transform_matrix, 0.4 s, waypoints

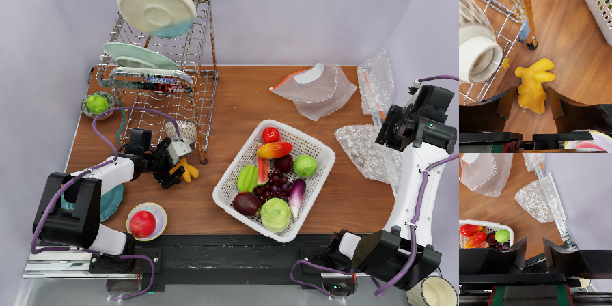R 260 -420 253, 58 -25 -77, -40 -91 0, 38. L 285 185 30, 35 -59 -73, -89 -45 -7, 74. Camera -171 13 954, 49 -1 -87, 0 -100 1
right matrix: 0.708 -0.404 0.579 0.260 -0.314 -0.915 -0.254 -0.420 0.633 -0.002 -0.774 0.253; gripper: 0.038
left matrix: 0.284 -0.891 0.353 0.285 -0.672 -0.448 -0.590 0.185 0.684 -0.069 -0.726 0.030; gripper: 0.074

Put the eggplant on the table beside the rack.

right matrix: 0.708 -0.405 0.579 0.260 -0.314 -0.914 -0.255 -0.421 0.633 -0.002 -0.774 0.253; gripper: 0.037
left matrix: 0.288 -0.898 0.334 0.266 -0.675 -0.438 -0.594 0.190 0.679 -0.055 -0.732 0.071; gripper: 0.073
